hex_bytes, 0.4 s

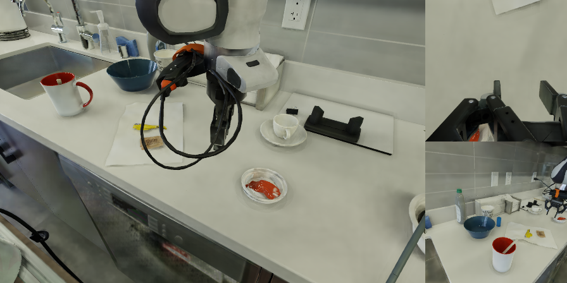R 19 326 411, -5 99 9, 23 -8 97, 50. Camera 399, 0 63 78, 100 0 0

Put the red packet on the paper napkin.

60E6CD7C37B985C8AC6DF
